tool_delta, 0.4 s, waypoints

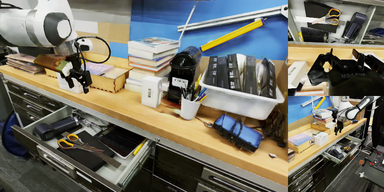R -262 311 621, 3 99 16, -89 -5 45, 80. Camera 730, 2 47 88, 100 -4 0

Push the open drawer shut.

R676462531505510503499
